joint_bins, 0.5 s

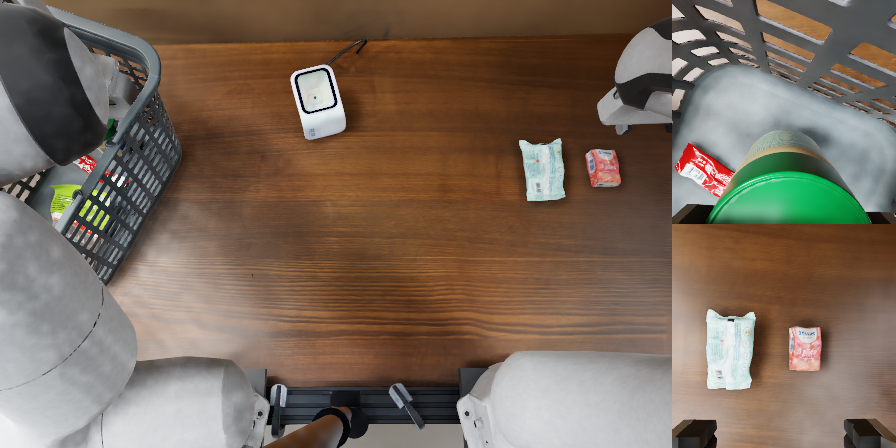R joints -11 -1 -15 -144 -1 143 19, 416 -450 222, 0 0 -100, 2 -100 0, 63. L joints 6 23 18 -126 -8 142 76, 486 474 135, -10 -1 -99, -3 -100 1, 66. Camera 26 26 902, 32 2 -95, 0 -100 -2

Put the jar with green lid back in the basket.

128 128 128 128 128 128 128 211 131 137 124 129 124 136 131 199
